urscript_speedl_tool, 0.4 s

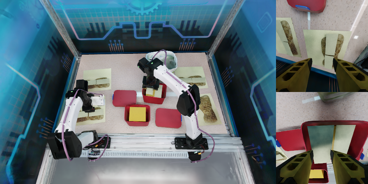R 49 825 475, -3 100 5, 98 4 -18, 41. L -329 857 377, -2 98 21, 13 21 -97, 53. Camera 975, -3 88 48, 100 4 0

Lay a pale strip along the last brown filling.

speedl(in_tool([-0.002, 0.003, -0.001, -0.01, 0.00, 0.00]), a=5) # right
rq_move(161) # right
speedl(in_tool([0.000, 0.000, 0.000, 0.00, 0.00, 0.00]), a=5) # left
rq_move(107) # left
